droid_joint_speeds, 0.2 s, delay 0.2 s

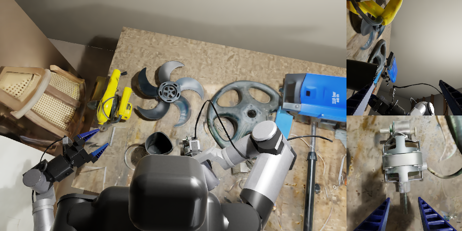R joints -83 -47 114 -131 -30 67 28, 254 -132 87, 35 4 -94, 13 -99 1, 46. L joints 18 26 22 -96 123 69 80, 313 258 234, 71 -70 -10, 30 18 94, 103. Camera 25 -28 1323, 34 0 -94, 4 -100 1

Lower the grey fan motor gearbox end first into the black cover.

[0.01, 0.01, 0.00, 0.01, 0.00, 0.01, 0.01, 0.54, 0.00, 0.00, 0.00, 0.00, 0.00, 0.00, 0.00, 0.00]
